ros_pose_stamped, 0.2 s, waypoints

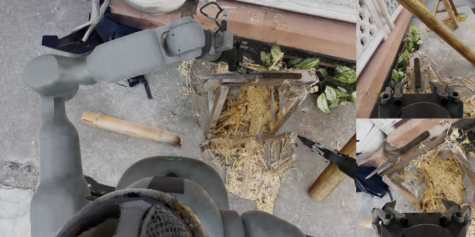R 279 -433 543, 59 42 -69, -6 -83 -55, 96. L 510 -237 603, 20 -78 -59, -97 -5 -25, 52. Camera 134 -21 1239, 24 2 -97, 10 -99 0
right_pose: {position: {x: 0.2787, y: -0.4328, z: 0.5427}, orientation: {x: -0.913, y: 0.117, z: -0.288, w: 0.264}}
right_gripper: {position: 0.0961}
left_pose: {position: {x: 0.5096, y: -0.2374, z: 0.6032}, orientation: {x: 0.607, y: -0.653, z: 0.396, w: 0.218}}
left_gripper: {position: 0.0524}

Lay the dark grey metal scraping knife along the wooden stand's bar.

finished: true
